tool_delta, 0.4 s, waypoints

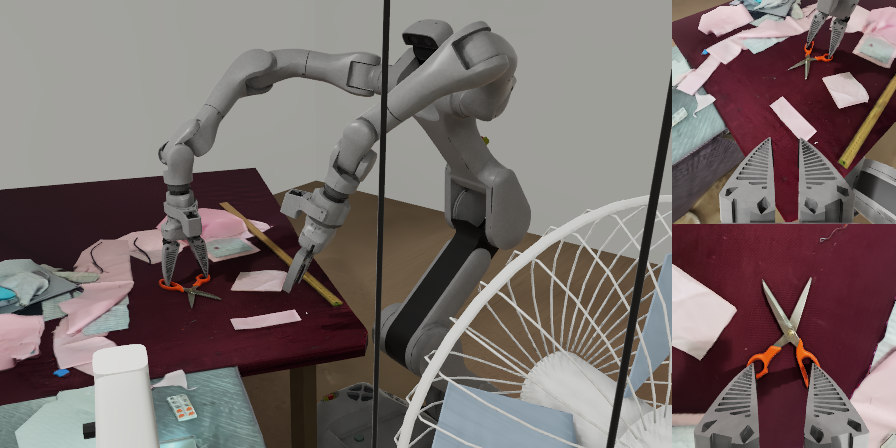R -401 809 1804, 0 100 0, -85 0 -53, 95. L -98 698 1534, -39 91 15, 35 0 94, 46. Base. Camera 828, 0 34 94, 100 0 0

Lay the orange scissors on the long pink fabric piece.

R502500494500501500501 L500500500500500500502
